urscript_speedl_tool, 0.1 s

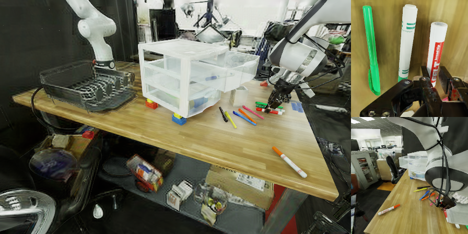R 474 427 749, -23 97 9, -35 0 -94, 17. Camera 445, 1 54 84, 100 -1 0

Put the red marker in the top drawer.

speedl(in_tool([-0.013, -0.005, -0.129, 0.00, 0.00, 0.00]), a=5)
rq_move(255)
